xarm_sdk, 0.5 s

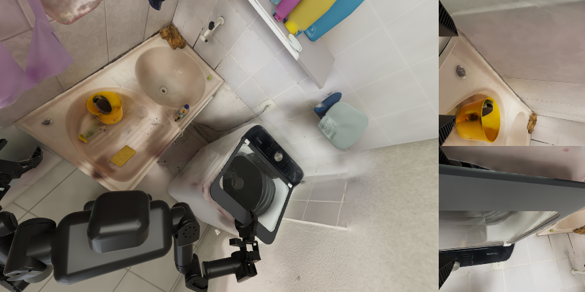R -44 -619 160, 91 -22 -35, 28 -29 91, 94. L 370 319 100, 92 -29 -25, -29 -96 4, 94. Camera 143 4 1044, 18 -49 -85, -11 -87 48
right.set_servo_cartesian([-43.9, -619.3, 159.9, 111.1, -11.7, 72.1])
right.set_gripper_position(850)
left.set_servo_cartesian([369.6, 319.1, 100.4, 171.3, -75.1, -8.6])
left.set_gripper_position(850)

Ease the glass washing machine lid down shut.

right.set_servo_cartesian([-45.0, -614.2, 155.6, 112.3, -11.7, 72.5])
